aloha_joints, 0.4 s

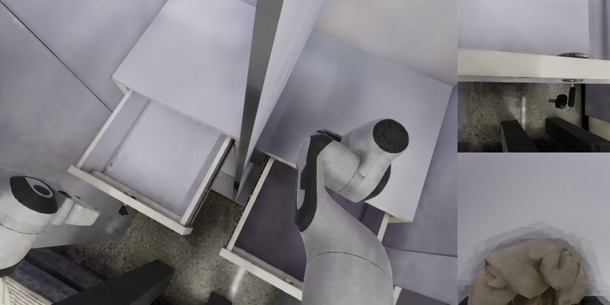R joints -2 69 -1 -58 3 138 40, 804 -253 18, 18 0 -98, 1 -100 0, 58. L joints 1 20 17 -152 -68 155 127, 331 334 18, 7 -30 -95, 0 -95 30, 77. Camera 460 -56 758, 25 13 -96, 46 -89 0
[0.010, 0.342, 0.298, -2.656, -1.180, 2.702, 2.212, 0.98, -0.042, 1.200, -0.025, -1.016, 0.047, 2.401, 0.699, 0.75]

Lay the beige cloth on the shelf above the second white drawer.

[0.010, 0.342, 0.298, -2.656, -1.180, 2.702, 2.212, 0.99, -0.044, 1.205, -0.024, -1.010, 0.046, 2.402, 0.705, 0.99]
